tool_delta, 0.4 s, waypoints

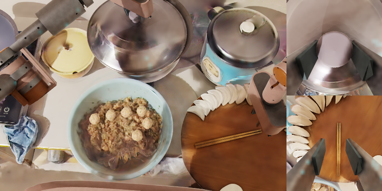R 333 808 287, 17 98 4, 22 0 -98, 32. L -24 746 605, 14 97 22, 85 -1 -53, 43. Camera 1066, 0 91 40, 100 0 0

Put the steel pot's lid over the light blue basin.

R497501501500500499499 L500500500500500500457
